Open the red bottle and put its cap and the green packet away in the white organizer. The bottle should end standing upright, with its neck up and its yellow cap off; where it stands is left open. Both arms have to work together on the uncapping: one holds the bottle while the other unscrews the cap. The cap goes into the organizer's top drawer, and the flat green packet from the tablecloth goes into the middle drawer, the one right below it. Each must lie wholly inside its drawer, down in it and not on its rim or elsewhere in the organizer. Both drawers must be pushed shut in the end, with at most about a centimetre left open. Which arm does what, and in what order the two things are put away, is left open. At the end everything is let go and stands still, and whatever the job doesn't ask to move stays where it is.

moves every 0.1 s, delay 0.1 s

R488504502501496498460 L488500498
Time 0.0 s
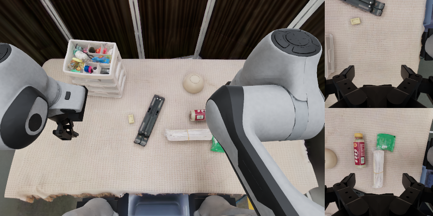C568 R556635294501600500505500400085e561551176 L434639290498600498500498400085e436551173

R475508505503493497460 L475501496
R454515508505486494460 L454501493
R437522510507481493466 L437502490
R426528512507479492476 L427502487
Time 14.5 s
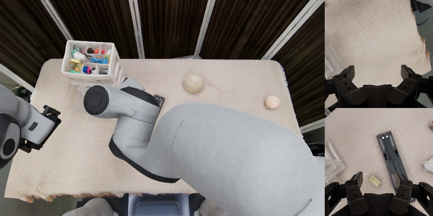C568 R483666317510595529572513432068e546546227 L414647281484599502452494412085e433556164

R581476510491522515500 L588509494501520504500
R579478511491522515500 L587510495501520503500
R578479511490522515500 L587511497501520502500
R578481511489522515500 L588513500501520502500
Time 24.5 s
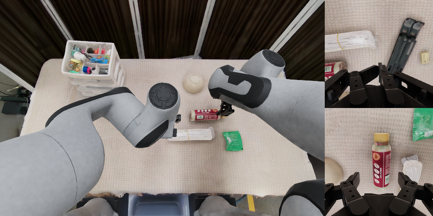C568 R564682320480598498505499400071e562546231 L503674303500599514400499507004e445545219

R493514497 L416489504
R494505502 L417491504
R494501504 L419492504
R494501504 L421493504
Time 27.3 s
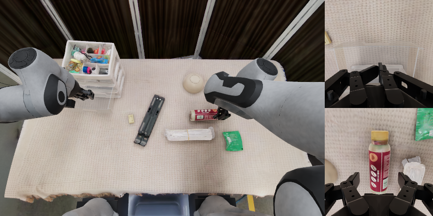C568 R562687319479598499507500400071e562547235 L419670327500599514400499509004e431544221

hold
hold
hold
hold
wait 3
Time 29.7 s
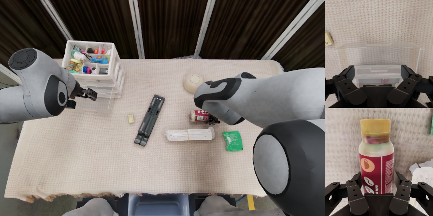C568 R558704318478597497505498400049e561553250 L423669325501599514400500509085e432544218

R504503504502499499460 L576490461500498500500
R503503502501499499460 L582490461
R502503501500500500460 L583492465501497502500
R502503501 L583494468501496502500
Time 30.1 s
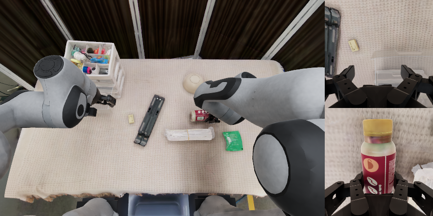C568 R558704318478598498506499400048e561553250 L444667317503599513400502509085e434543210

R502495501 L582497472501496502500
R502487501 L581499474501496502500
R501472500 L581501477501496502500
R500457499 L582501478501495501500
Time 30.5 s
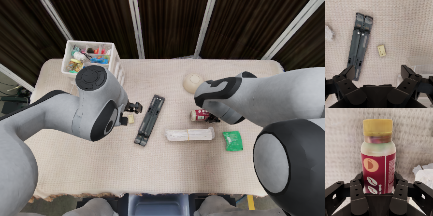C568 R558704319478598499505500400048e562553249 L470666308502599513400501507085e437543206

R500440502 L584502482500495501500
R499427504 L587504485500496501500
R499420509 L588507488499496501500
R500419512 L589510489499496501500
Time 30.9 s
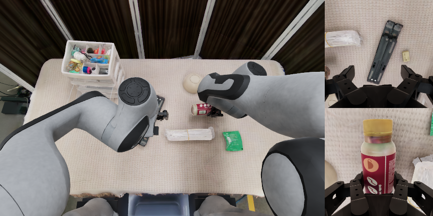C568 R558689324478597500506501400048e561549240 L498666300501599515400501504085e441544208

R500421514 L590512490499496501500
R501424515498501498490 L591514491499496501500
R502427515497501498490 L592516491499496501500
R503429514496501498490 L593518492499496501500
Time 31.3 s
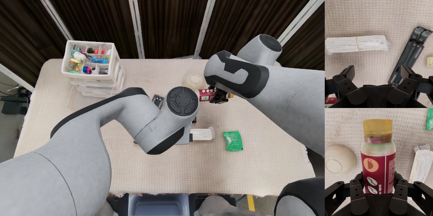C568 R557668333477597501506503400048e561546231 L523668295501599515400500501085e448545218

R504439510496501498490 L594521492499495501500
R505448506496501498490 L595523492499495501500
R506466498496501498490 L595528492499496500500
R506480492496502497490 L595531493499496500500
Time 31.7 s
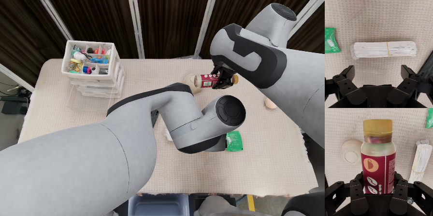C568 R557654339476597501507503400048e561545229 L545671291500599514400500499085e457550230

R506488488496502497490 L593538493499496500500
R505491486496502497490 L591544495500496501500
R505491486496501497490 L582554497501497501500
R505491486496501497490 L574563499501497501500
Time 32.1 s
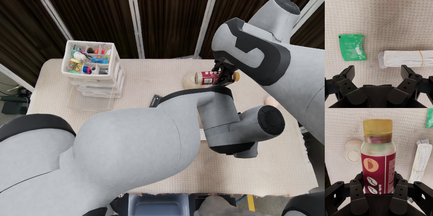C568 R557652339477597501506502400048e561545228 L572680286500599513400500498085e472562243

R503491488497501498490 L559560502501497501500
R502492492 L546554504502497501500
R500494495 L531536507502498501500
R499498497 L521521507503498500500
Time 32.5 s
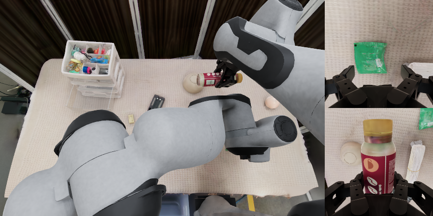C568 R559650337479598498505500400048e561545227 L585695285499599511400500497085e484574249

R498501499 L514509507503498500500
R498503499 L510504506504498500500
R499504499 L508504504504499501500
R500503499 L507505502504499501500
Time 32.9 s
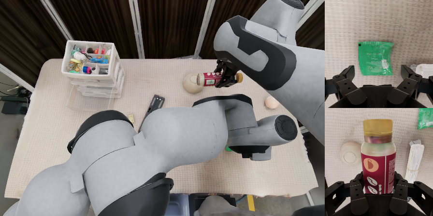C568 R558650336479598498505499400048e561545226 L587696286500599511400500496085e486578250

R500503500 L506506500503499501500
L505506500
R500501502 L502504501
R500500502 L501502502
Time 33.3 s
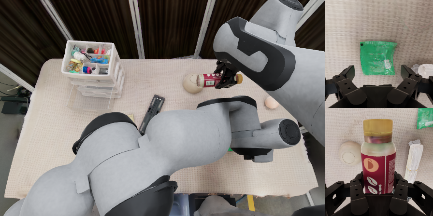C568 R558650336479598498505499400048e561545226 L588697286499599514400499495085e488579250

R500500502 L499500502
R500500502
R500500502 L499498500
R500500502 L499499499
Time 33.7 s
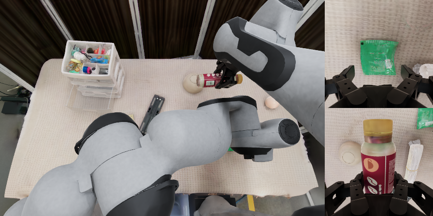C568 R558650336479598498505499400048e561545226 L588698287499599514400499495085e488579250

R500500502 L499499499
L499499499
L499499499
L499499499
L499499499
L497507497
L496516496
L495523495
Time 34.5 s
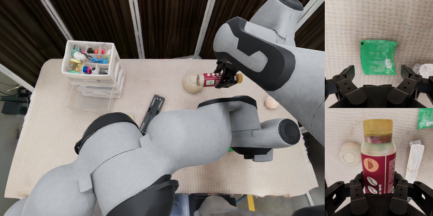C568 R558650336479598498505500400048e561545226 L588698287498599514400499495085e488580250

L496528495499499499500
L498527496
L501525498
L505520499501500497500
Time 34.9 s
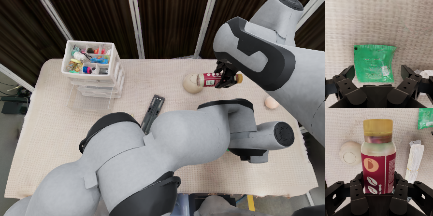C568 R558650336479598498505500400048e561545226 L586705285496599513400497495085e489582251

L508516500501500497500
L511513500501500496500
L513511501501500496500
L513511502501500496500
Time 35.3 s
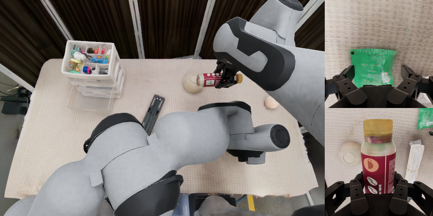C568 R558650336479598498505499400048e561545226 L586708285496599513400497495085e490584252

L511512503501500496500
L510510503500499496500
L509509503500499497500
L509506502500499497500
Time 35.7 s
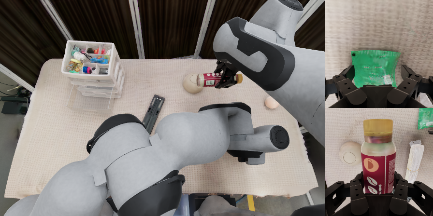C568 R558650336479598498505499400048e561545226 L587709285496599513400497495085e491585252

L508506502500500497500
L508506501500500497500
L507506501500500497500
L507506501
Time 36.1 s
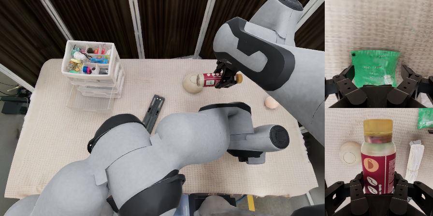C568 R558650336479598498505499400048e561545226 L588710285497599514400498495085e492586252

L505505501
L503504500
L501503500
hold
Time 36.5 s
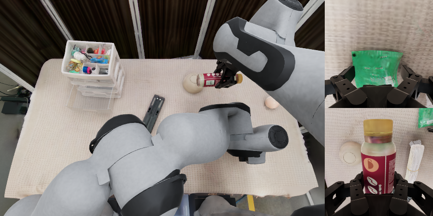C568 R558650336479598498506499400048e561545226 L589711286499599514400500495085e492586252

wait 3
L499498499
L499496499
L499494499
L499493499
L501493499
L502493499
L504493499
L505494499
L503496499
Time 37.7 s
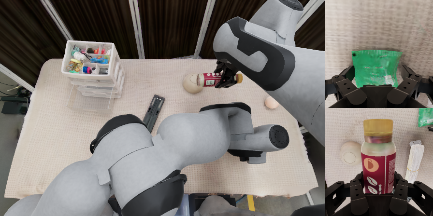C568 R558650336479598498506500400048e561545226 L590710286500599514400500495085e492587252

L502497499
L500499499
L499500499
L499501499
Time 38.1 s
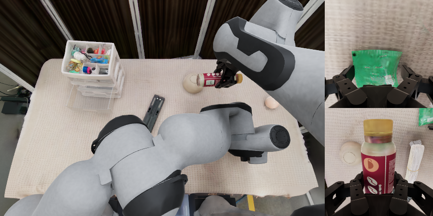C568 R558650336479598498506500400048e561545226 L591710286500599514400501495085e493587252

L499502499
L498503499
L498503499
L498503499
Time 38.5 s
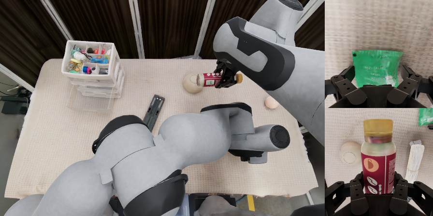C568 R558650336479598498505500400048e561545226 L591711286500599514400501495085e493588252

L498503498
L498503499
L498503499
L498503499
L498503499
L498503499
L498503499
L498503498
L498503498
L498503499
L498503499
L498503499
L498499499
L498496499
L498495499
L498493498
L498493498
L498493498
L497494498
L497494498
L498494498
L499494498
L499495498
L500495498
L500496499
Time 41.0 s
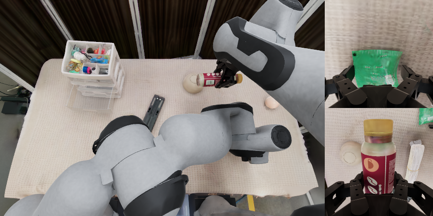C568 R558650336479598498505500400048e561545226 L592710286500599514400501495085e493588252

L500496499
L499497499
L499497499
L499497499
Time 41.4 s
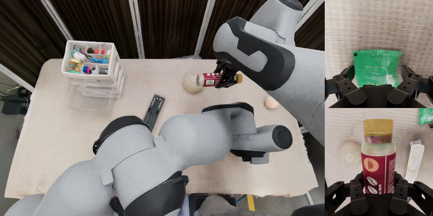C568 R558650336479598498505500400048e561545226 L592710286500599514400501495085e493588251

L499497500
L500498500
hold
hold
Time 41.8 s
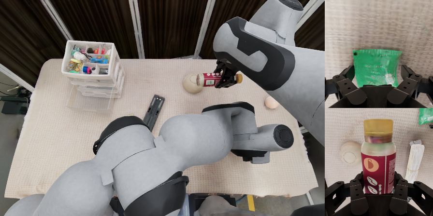C568 R558650336479598498505500400048e561545226 L592709286499599514400500494085e493588251

hold
hold
hold
hold
